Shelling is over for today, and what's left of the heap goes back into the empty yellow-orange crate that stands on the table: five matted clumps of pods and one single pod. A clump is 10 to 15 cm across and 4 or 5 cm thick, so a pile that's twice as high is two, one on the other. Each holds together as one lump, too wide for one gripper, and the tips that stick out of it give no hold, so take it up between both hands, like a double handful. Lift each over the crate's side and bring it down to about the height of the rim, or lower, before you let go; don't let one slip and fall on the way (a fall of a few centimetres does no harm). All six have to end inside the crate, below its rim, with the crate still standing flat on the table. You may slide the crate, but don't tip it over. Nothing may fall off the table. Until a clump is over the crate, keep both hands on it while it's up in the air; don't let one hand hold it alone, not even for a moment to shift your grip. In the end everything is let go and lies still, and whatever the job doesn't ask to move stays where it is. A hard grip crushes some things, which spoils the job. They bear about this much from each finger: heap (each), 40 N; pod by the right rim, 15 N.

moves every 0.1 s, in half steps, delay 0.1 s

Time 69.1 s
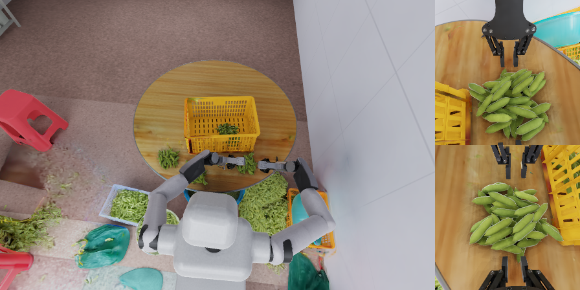C560 R572823403445575538508460591017e615746303 L538822406560575528492540409018e438767332

R494506503 L504508498
R492502503 L508504497
R490500501 L512502497
R488500501 L510502499
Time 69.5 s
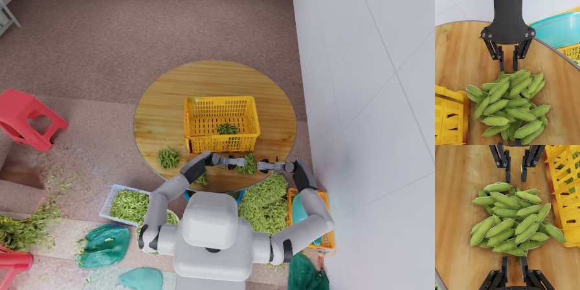C560 R571823403446575538509460591017e615747303 L539823406560575528492540409018e439767332

R488500501 L508502499
R490500501 L508502499
R490500501 L508502499
R488500501 L508500499
